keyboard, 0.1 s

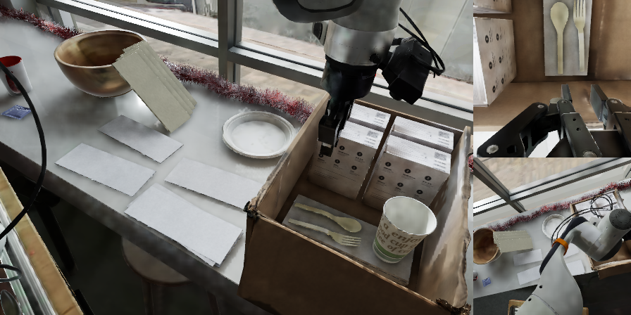R 176 365 437, 1 100 -1, -50 0 -86, 27. Camera 603, 2 68 74, 100 -2 0

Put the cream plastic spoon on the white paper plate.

> d4 f13 s2
